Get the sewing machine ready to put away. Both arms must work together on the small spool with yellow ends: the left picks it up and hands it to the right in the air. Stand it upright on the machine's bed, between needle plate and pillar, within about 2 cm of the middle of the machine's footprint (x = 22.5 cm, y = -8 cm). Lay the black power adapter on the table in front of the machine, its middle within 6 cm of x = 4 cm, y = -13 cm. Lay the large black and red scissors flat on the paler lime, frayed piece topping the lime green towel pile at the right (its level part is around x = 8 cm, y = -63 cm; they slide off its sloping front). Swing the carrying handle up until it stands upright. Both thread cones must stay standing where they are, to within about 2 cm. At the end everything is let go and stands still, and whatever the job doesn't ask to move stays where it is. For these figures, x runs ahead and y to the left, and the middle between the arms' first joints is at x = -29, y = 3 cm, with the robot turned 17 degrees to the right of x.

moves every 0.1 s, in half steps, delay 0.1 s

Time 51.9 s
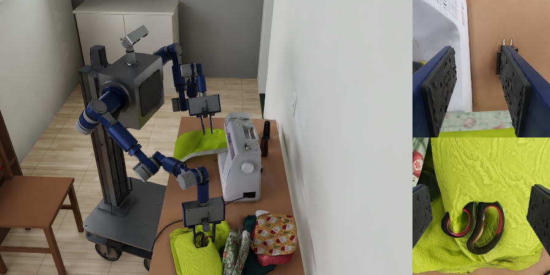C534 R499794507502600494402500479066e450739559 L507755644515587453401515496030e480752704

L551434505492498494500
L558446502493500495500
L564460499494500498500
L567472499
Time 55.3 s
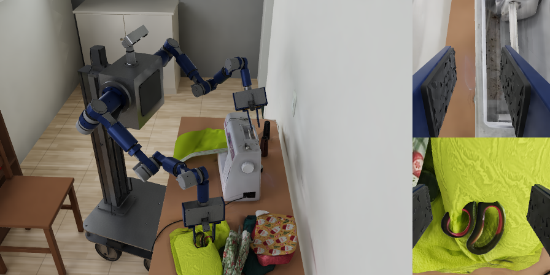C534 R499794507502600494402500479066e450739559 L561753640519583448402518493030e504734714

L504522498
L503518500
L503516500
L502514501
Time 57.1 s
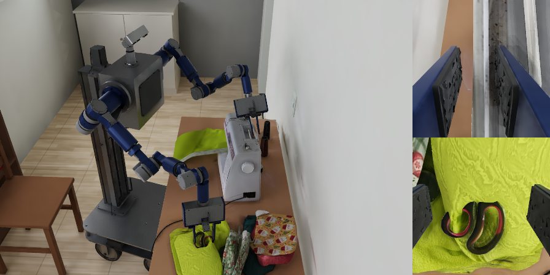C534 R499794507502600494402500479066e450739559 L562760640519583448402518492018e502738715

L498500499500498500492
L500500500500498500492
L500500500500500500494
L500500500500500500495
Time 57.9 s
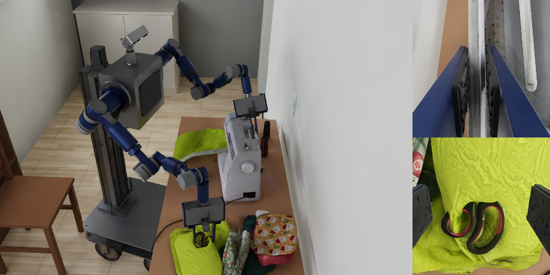C534 R499794507502600494402500479066e450739559 L561760640519584448402518494010e502739715

L498468499502498470500
L493468500503500465500
L490466500502502462500
L487470501504500461506
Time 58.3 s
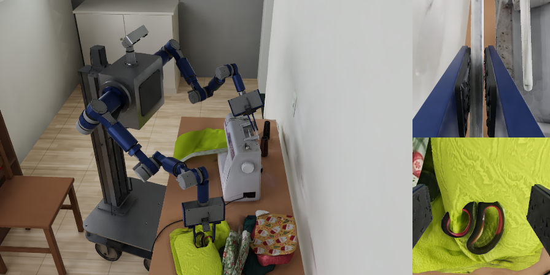C534 R499794507502600494402500479066e450739559 L561752640541576450410543493007e499745715

L483474500504498464500
L477472498503500465500
L476478500503498465500
L474478499503498465500
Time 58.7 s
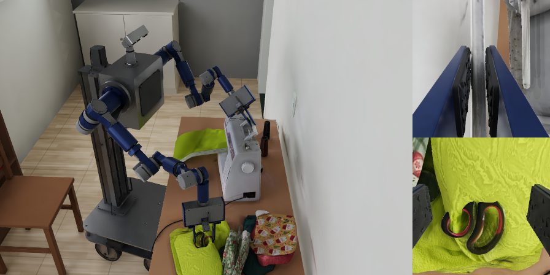C534 R499794507502600494402500479066e450739559 L557745640564561453430571495010e495754718

L471480499501500464506
L470486498501500468500
L474494499501498474506
L478494499501498478500e470530503
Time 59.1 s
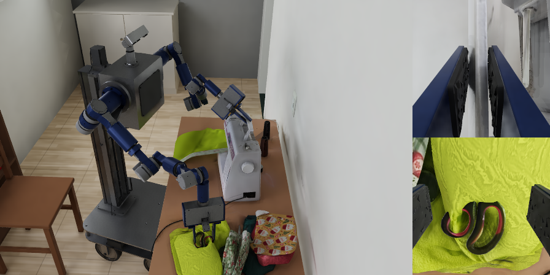C534 R499794507502600494402500479066e450739559 L552741639577545454448586497013e492760721

L488498499500500490500e466524493
L487502498500500493506
L486500500500500490500
L486500500500500490500
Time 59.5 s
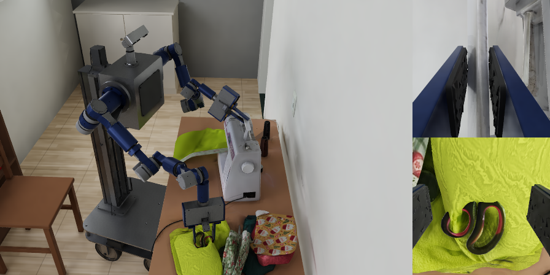C534 R499794507502600494402500479066e450739559 L549741639580538454456590497014e487765722

L487502498500500490500e462524495
L488502499500500490500e451528492
L487502498500500493500
L490502497499500494500
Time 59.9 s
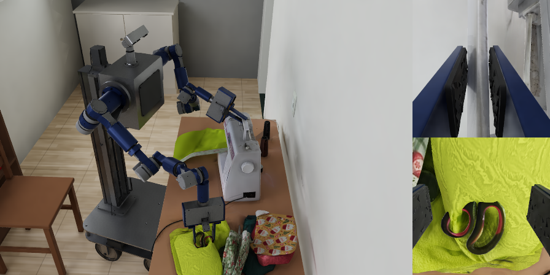C534 R499794507502600494402500479066e450739559 L547740639583532454463593497014e482768722

L494504498e478510496
L496504499e479508492
L496504499
L498504499
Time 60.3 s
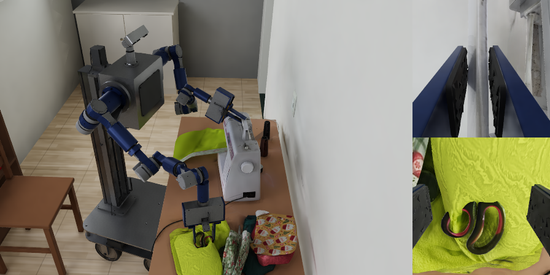C534 R499794507502600494402500479066e450739559 L547740639583531454464593497014e480769722

L498504499
L497504498
L497502498
L496502499
L496504499500500503526
L498504499500500503526
L500502500501500498509
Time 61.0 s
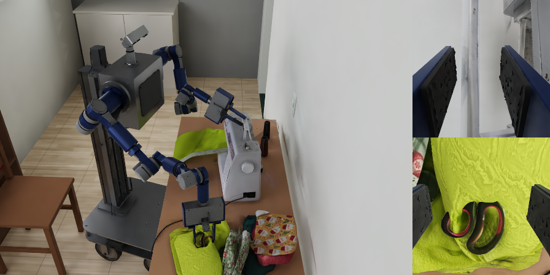C534 R499794507502600494402500479066e450739559 L546741638582533453462592497039e480769722

hold
hold
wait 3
L479494505498506513500
L463490510495510524500
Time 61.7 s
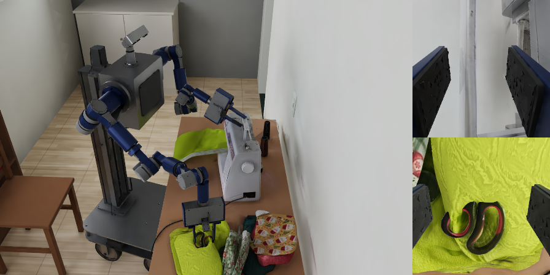C534 R499794507502600494402500479066e450739559 L543741639579537451456590497039e477769720

L471492506496506516500e465498473
L482492512499502509500e464500474
L484490516499502509500
L487490515499500509500
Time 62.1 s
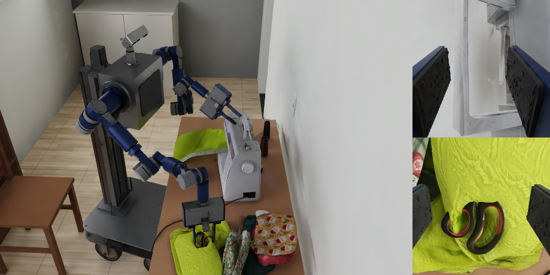C534 R499794507502600494402500479066e450739559 L539739642575542449449586497039e473768716

L490492515498500506500
L492492511e479498485
L494496508499500504500e474498484
L493496507
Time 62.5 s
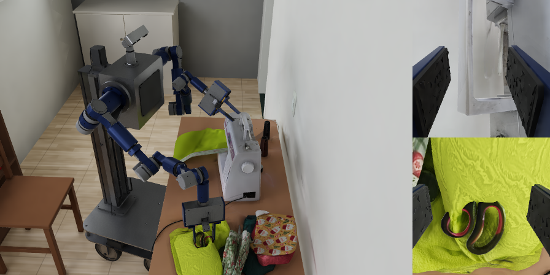C534 R499794507502600494402500479066e450739559 L537738644573545448446584496039e471767713

L493494507499502504500
L495496507
L495496507
L497498505e485498490
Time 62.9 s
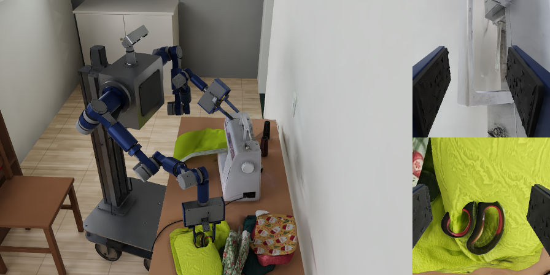C534 R499794507502600494402500479066e450739559 L536737646572546448445583497039e470767712

Le485496490
hold
hold
hold
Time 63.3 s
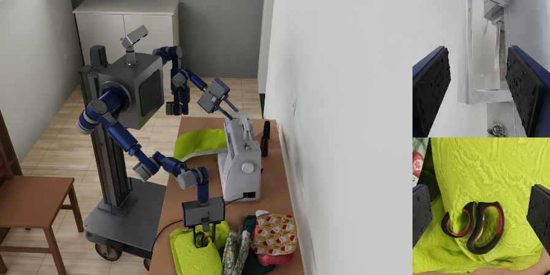C534 R499794507502600494402500479066e450739559 L536737646572546448445583497039e468766711

hold
hold
hold
hold
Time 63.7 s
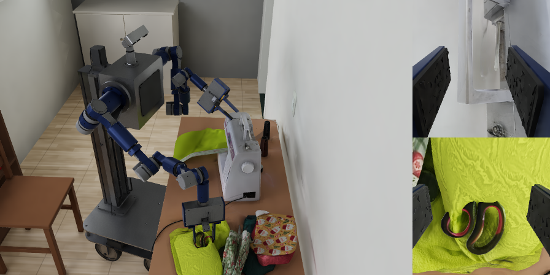C534 R499794507502600494402500479066e450739559 L536737646572546448445583497039e468766711

hold
hold
hold
hold
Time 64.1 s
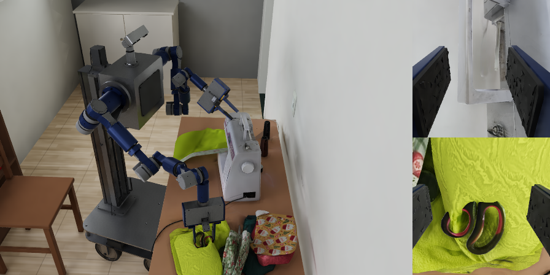C534 R499794507502600494402500479066e450739559 L536737646572546448445583497039e468766711

hold
hold
hold
hold
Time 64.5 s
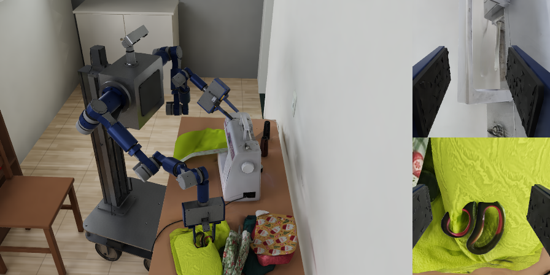C534 R499794507502600494402500479066e450739559 L536737646572546448445583497039e468766711

done
